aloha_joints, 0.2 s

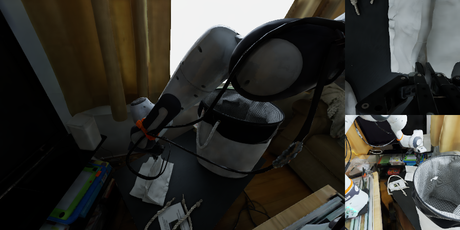R joints 31 61 1 -88 -9 139 73, 538 317 175, -12 -15 -98, 57 80 -19, 9. Camera 102 417 794, 74 -31 -60, -35 -94 6
[0.537, 1.058, 0.023, -1.541, -0.148, 2.418, 1.270, 0.10]

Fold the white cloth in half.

[0.554, 1.212, 0.016, -1.295, -0.142, 2.305, 1.276, 0.00]
